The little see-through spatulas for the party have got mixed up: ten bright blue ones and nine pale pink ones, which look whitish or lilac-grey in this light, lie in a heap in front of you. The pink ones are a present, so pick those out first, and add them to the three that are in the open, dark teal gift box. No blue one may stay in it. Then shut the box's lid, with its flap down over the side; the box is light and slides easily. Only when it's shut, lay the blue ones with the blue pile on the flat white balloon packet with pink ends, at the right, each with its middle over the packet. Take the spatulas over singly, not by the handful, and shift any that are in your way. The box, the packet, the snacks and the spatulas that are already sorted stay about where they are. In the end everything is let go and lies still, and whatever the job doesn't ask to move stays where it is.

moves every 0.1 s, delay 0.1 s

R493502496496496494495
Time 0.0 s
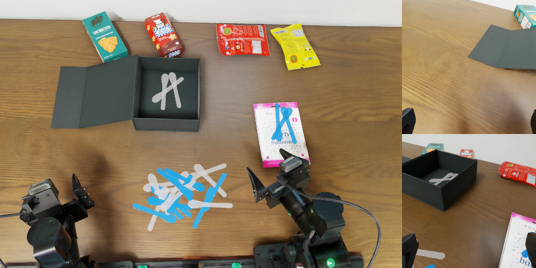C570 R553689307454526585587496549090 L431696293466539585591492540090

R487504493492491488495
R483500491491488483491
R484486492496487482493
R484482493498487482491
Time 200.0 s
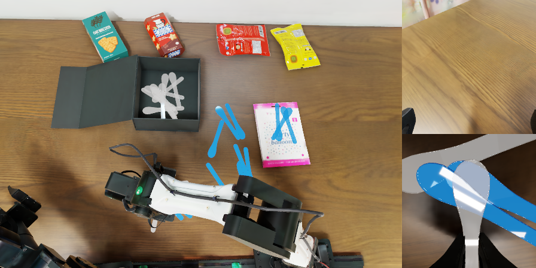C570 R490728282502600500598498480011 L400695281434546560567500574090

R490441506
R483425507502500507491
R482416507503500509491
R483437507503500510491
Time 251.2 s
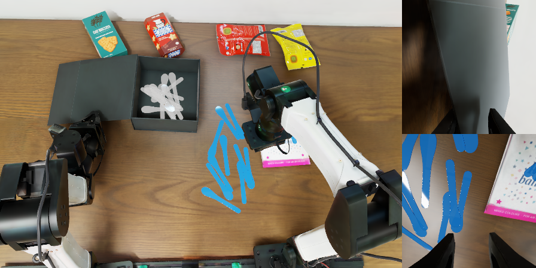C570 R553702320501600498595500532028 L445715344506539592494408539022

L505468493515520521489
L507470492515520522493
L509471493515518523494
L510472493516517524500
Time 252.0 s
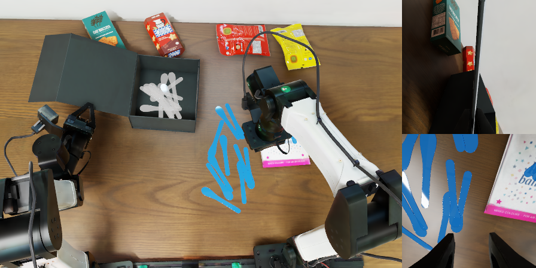C570 R553702320501600498595500532028 L446699344520518596539408509004

L515484491503506530500
L515486492502504531497
L515488494501503531498
L515490496501502531498
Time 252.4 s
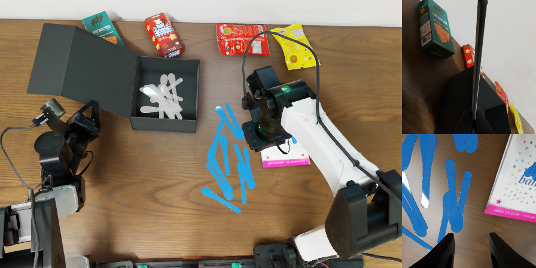C570 R553702320501600498595500532028 L450693343519521596562422505003

L515491497501502531498
L515493497500502531498
L516495497500502531498
L517496498500502532498
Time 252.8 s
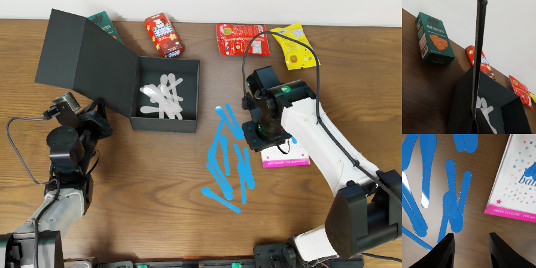C570 R553702320501600498595500532028 L455688343514525596582442503003

L517498497499501532514
L517499498498501531500
L516496499499500531500
L513482502503499531495
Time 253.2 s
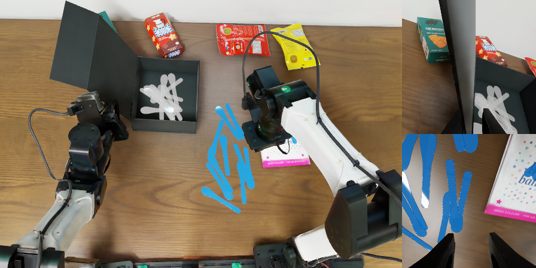C570 R553702320501600498595500532028 L462689342508532594595468502015

L515471502506500530495
L515464502507500530500
L517460501508501530500
L519461501507501530500
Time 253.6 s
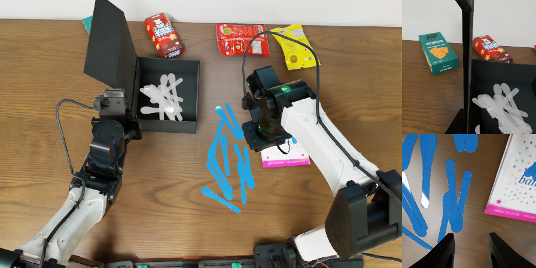C570 R553702320501600498595500532028 L469683342502532595600497499011

L522468500506503529500
L523475500505503529500
L523488500503504529500
L523499501501504530500
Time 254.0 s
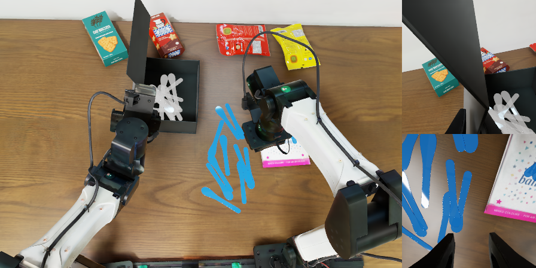C570 R553702320501600498595500532028 L480674342501526597597523493011

L522510501499505530500
L522511501499506529500
L520512502499507529500
L519514502499508528500
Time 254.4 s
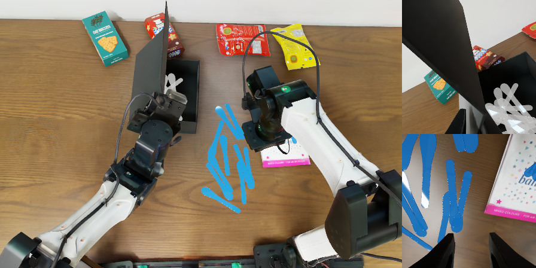C570 R553702320501600498595500532028 L489678342502528596586549484011

L518516502498509527506
L518518501498509527506
L517519501497510526506
L516520501497511526500
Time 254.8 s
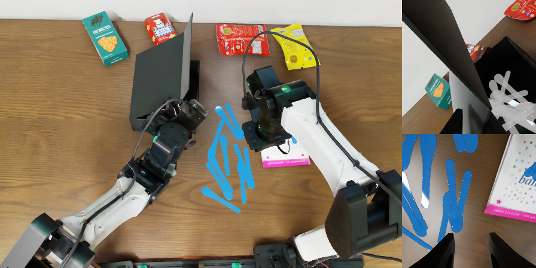C570 R553702320501600498595500532028 L497685342505533594568568473017

L514520501497512525500
L514522500496513524500
L513524500495515524506
L513525499494516523506
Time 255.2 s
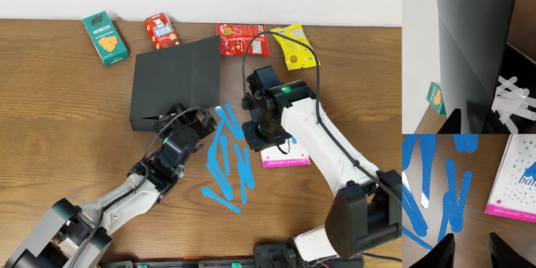C570 R553702320501600498595500532028 L501693341507539592546580462020

L511521494495514519500
L510516489496512515500
L507507482498508509500
L505505477499506505500
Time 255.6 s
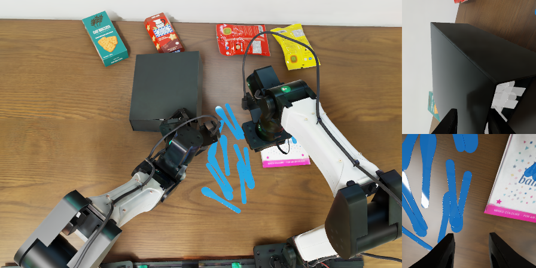C570 R553702320501600498595500532028 L504699340510546588526585454025

L500503479499503503500
L496497482
L494495483
L493498482
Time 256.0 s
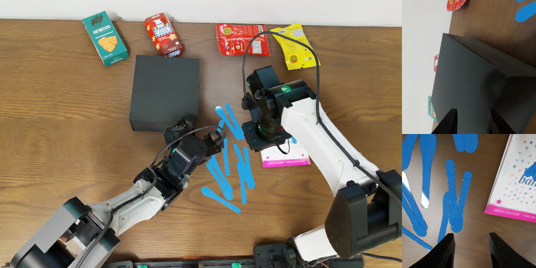C570 R553702320501600498595500532028 L506700335512546588522585452025

L493499484
L493500486
L493500486
L494500486
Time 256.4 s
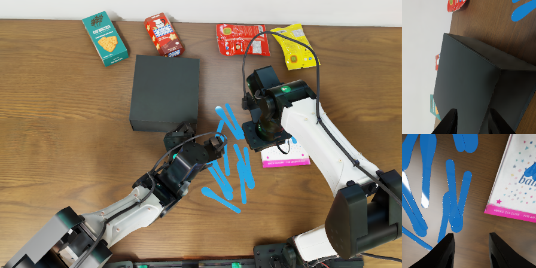C570 R553702320501600498595500532028 L506698331512546588521585452025

L494500486
L493501489
L493503492
L493504494
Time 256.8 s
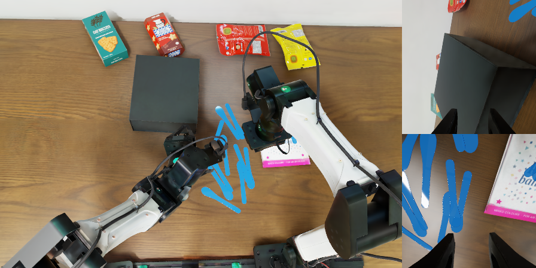C570 R553702320501600498595500532028 L507697329512546588521586453025

L493504494
L494504494
L494504494
L495503495
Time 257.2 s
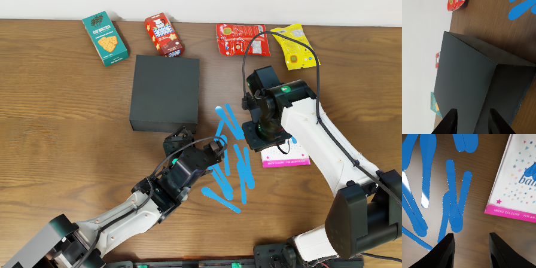C570 R553702320501600498595500532028 L506698328511546588521585452025

L497501497
L499501498
hold
hold
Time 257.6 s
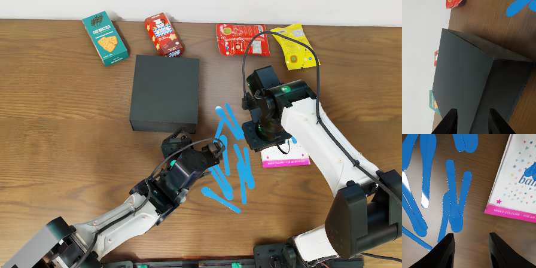C570 R553702320501600498595500532028 L505698327511547588521585452025

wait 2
L486499495500496494500
L472499490500491488500
L463497488501487482500
L460495491502485479500
L458496491502484479500
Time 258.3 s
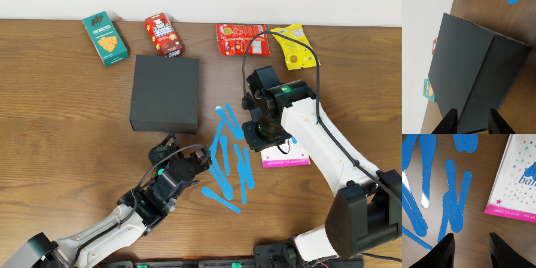C570 R553702320501600498595500532028 L497698322510546588533582454025

L458497491501483479500
L459497490501483478500
L459498489500484478500
L459500488500484478500
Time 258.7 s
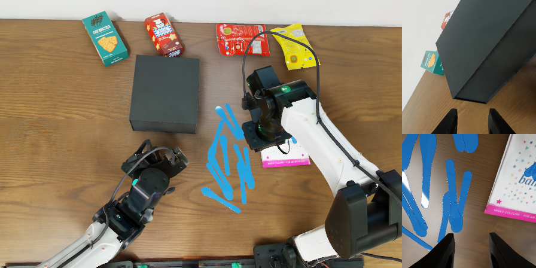C570 R553702320501600498595500532028 L482697318503542591557574464025

L461500488500485478500
L463501488500486478500
L463501488500487478500
L465501488500488477500
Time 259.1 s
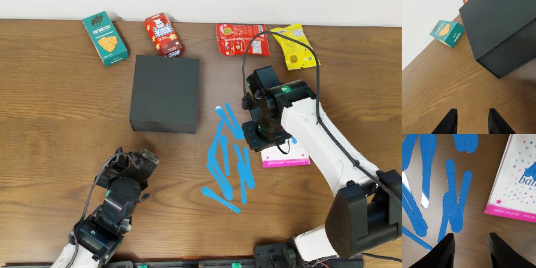C570 R553702320501600498595500532028 L467696313493541591577560478025

L466501488501488477500
R486505503500504500500 L468501488501489477500
R473509506500509500500 L469502488500490478500
R462514509500513500500 L470501488500491478500
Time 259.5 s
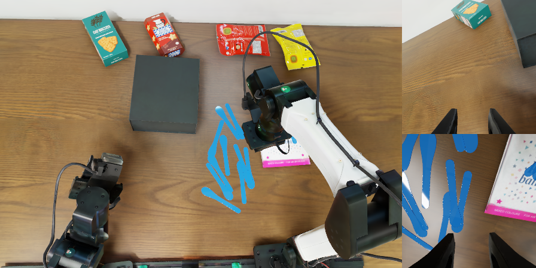C570 R552702320501600499595500530028 L452695307485540590591542497025

R456517512500515500500 L471501488501492478500
R459516515501516500500 L476500490502493478500
R464514514501515500500 L482501492501496480500
R470513512501513500500 L489500494501499483500
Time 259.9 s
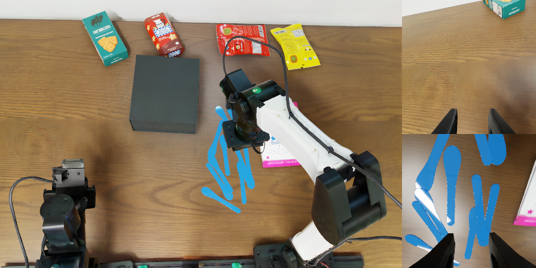C570 R541708322502600497598499519028 L438695302476543587596523515025

R479508510501509501500 L498497498502503488500
R487509506502505501500 L501493500503504491500
R491510504502502501500 L499493500502503492500
R493513499 L496493500502501493500
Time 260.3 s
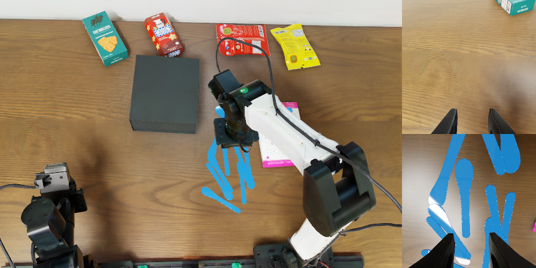C570 R536710324501600499599499510028 L433697300477546586597511520025

R497516494 L496491501503501493500
R497516493 L497491501502501494500
R497515493 L497491501502501494500
R497514493 L497490501502501495500
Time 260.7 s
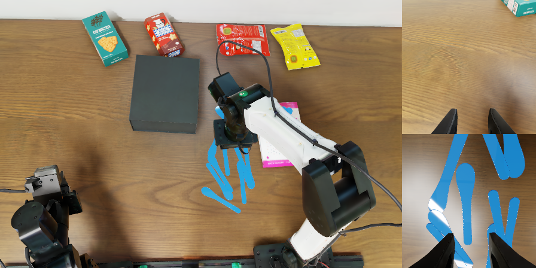C570 R536713324500600500600500509028 L430698298477546586597505523025

R497514493 L495489501502501495500
R496511495 L498489503502502496500
R496508496 L501488504502503498500
R496506497 L503486505502504499500
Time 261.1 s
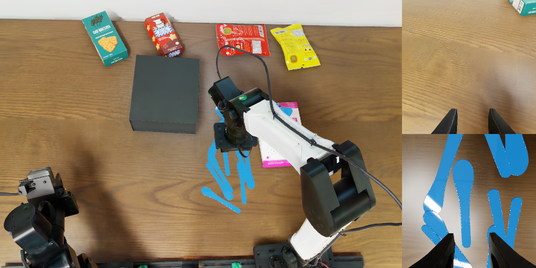C570 R537715323500600500600500509028 L429699297477548585597501526025

R496506497 L501486505502503500500
R496506497 L501486505502503500500
R496506497 L500487504502502500500
R497506497 L500489503502502500500
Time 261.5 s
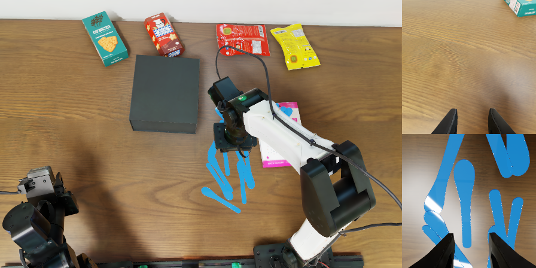C570 R536716322500600500600500510028 L429697298478547585597500525025

R498505498 L500494502
R499504498 L501498501
R500503499
hold
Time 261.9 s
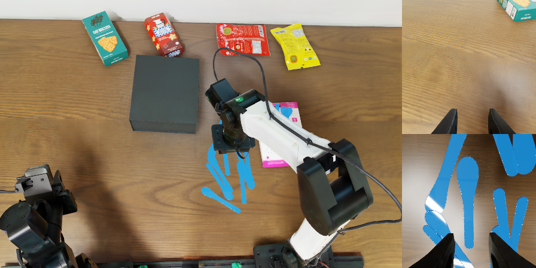C570 R536717322501600499599499510028 L429695298480546586597499523025

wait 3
R499514498
R498527496
R500533493
R501530494
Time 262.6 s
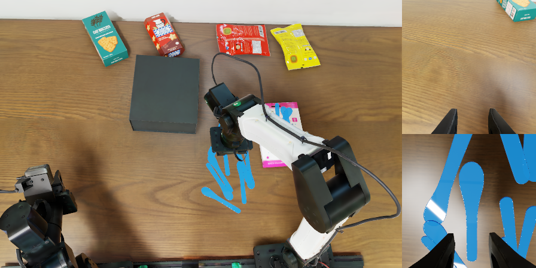C570 R535723322500600500599500510028 L429695298480546586597499523025

R501519497
R501513499
R500506499
R500506499
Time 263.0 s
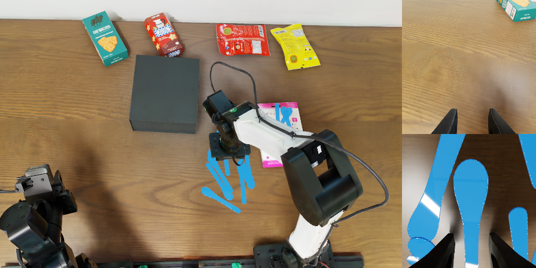C570 R535729321501600499599499510028 L429695298480546586597499523025

R501506498
R501507498
R501507498
R501507498
R501507497499500499472
R501507497499500499472
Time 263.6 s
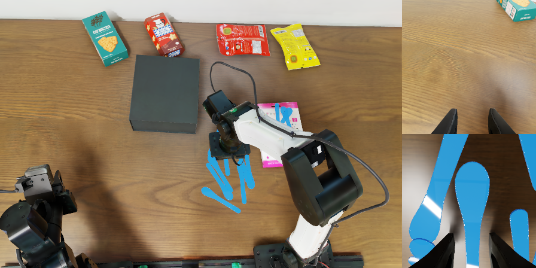C570 R535729321500600500599500510019 L429695298480546586597499523025

R503507496498500498491
R503507495498500499491
R502496497498500499491
R501485498
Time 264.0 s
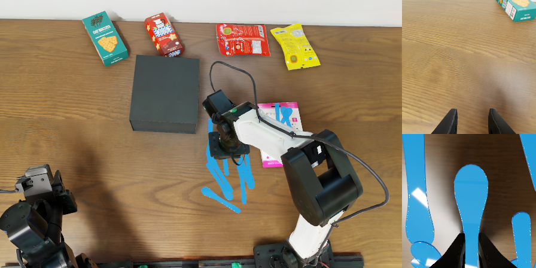C570 R534729322500600500600500510011 L429695298480546586597499523025

R500470500
R498455504
R492443514505500503491
R489435519509500505491
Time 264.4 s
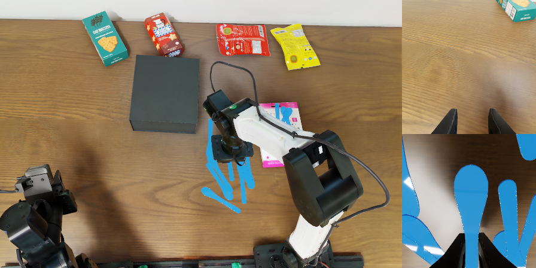C570 R537724317505599491599495510011 L429695298480546586597499523025

R489449518510500506491
R491466515509500505491
R494478511506500504491
R494481510505500503491
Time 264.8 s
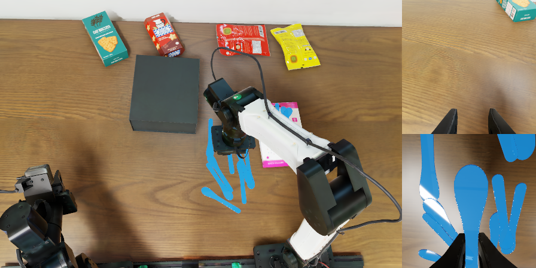C570 R536715319503600494599497510011 L429695298480546586597499523025

R494481510505500503491
R494481510506500503491
R495484508505500503491
R497488505504500502491
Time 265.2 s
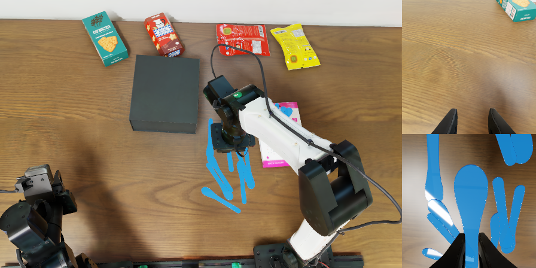C570 R535712321502600496599498510011 L429695298480546586597499523025

R498493503
R500498501
hold
hold
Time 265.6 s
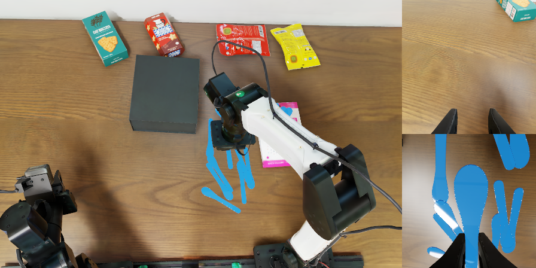C570 R534710322501600499600499510011 L429695298480546586597499523025

R512501505
R524502510
R535503513
R541505514
R542508511498498499491
R541510510498497499491
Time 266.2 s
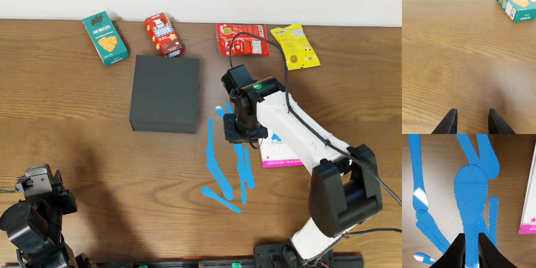C570 R543709327500600500600500507011 L429695298480546586597499523025

R541511509498496499491
R541512509498496499491
R541513508497496499491
R541514508497496499491
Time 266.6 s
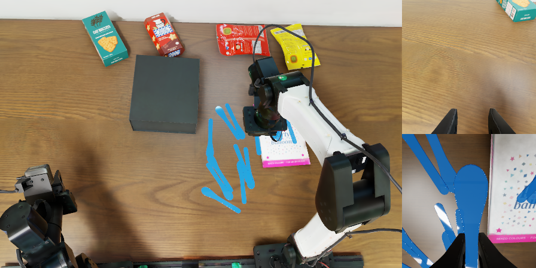C570 R556709332500600501600500507011 L429695298480546586597499523025

R540516509497496499491
R539518511496496499491
R527517507496496499491
R523520507497497500491
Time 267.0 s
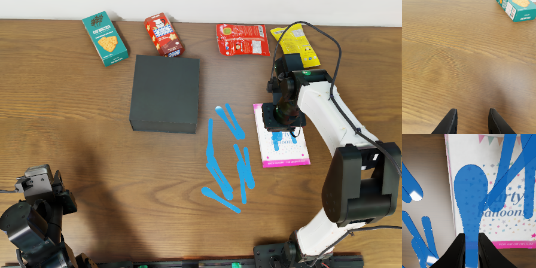C570 R567710335500600501600500507011 L429695298480546586597499523025

R521521508498497500491
R523524507497498500491
R517521502496498500491
R511521500496498500491
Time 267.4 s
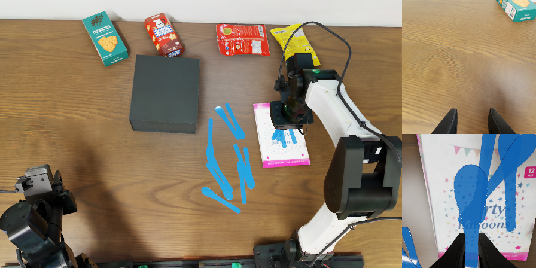C570 R573714338500600501600500509011 L429695298480546586597499523025

R507522500497499500491
R507524498496499500491
R508525495495500500491
R508526492494500500491
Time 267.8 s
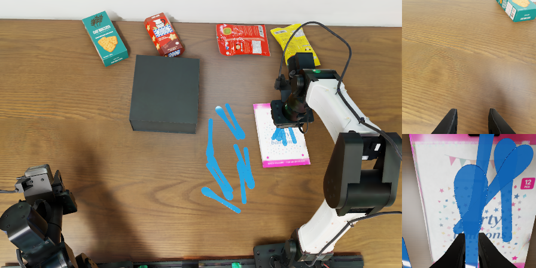C570 R574715340500600503599500510011 L429695298480546586597499523025

R508527491494500500491
R508526489493500500491
R507526487493500500491
R507526486493500500491
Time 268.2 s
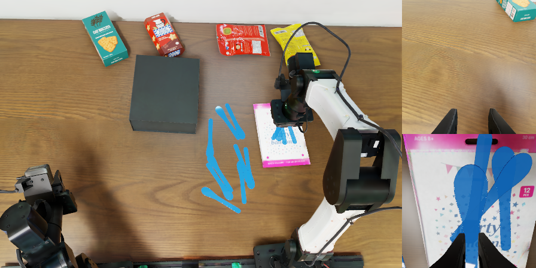C570 R574717342500600504599500510011 L429695298480546586597499523025

R506524486493500500519
R506523485493500500519
R506522486493500500514
R506521486493500500500
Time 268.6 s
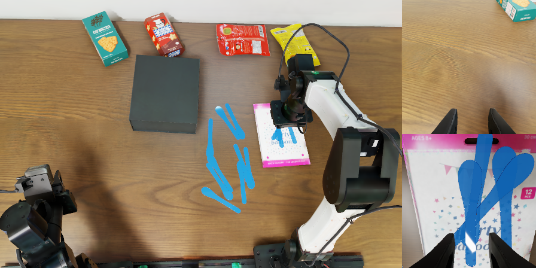C570 R574718341500600504599500511028 L429695298480546586597499523025

R506521487493500500500
R507521487493500500500
R505517489494500500500
R503509493497500500500
